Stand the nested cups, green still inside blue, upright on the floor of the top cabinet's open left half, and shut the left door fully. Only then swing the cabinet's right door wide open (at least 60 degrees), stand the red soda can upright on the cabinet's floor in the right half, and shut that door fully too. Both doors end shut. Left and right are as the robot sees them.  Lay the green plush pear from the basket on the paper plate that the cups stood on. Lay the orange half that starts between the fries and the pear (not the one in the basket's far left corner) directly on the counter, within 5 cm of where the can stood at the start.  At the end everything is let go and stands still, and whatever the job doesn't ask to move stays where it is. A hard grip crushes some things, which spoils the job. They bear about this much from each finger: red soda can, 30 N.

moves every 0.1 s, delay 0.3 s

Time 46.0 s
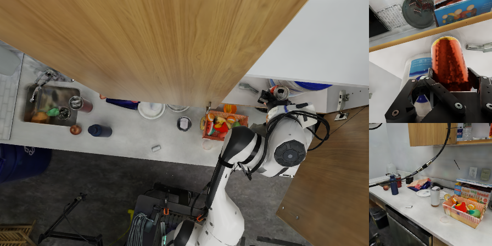C585 R585694302525578558408500540067e519693166

R501502499
R501502499
R501502499
R501502499
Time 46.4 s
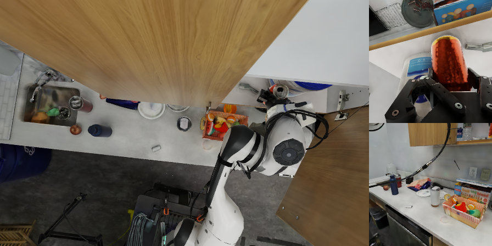C585 R585694302525578558408500540067e519694167

R501502499
R501502499
R501502499
hold
R501501499500500500522
R501501499500500500522
R500501499500500500520
R500496499501500500510
R499492499
R499492499
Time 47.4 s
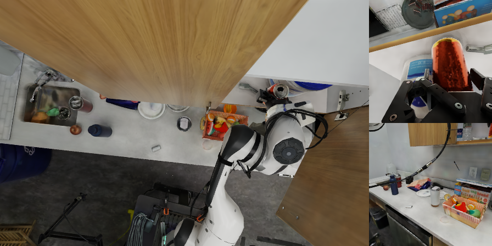C585 R585697302525579557408500540087e519694167

R499493498
R498494498
R499497498
hold
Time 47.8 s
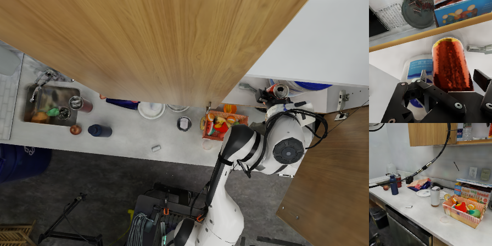C585 R585696302525578558408500540089e519694167

hold
R499502500
R495490491
R491477482
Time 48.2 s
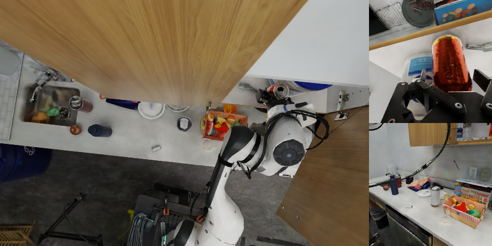C585 R585694302525577558408500540089e518693166

R486462469
R481453459
R478455443
R478461432499500500500
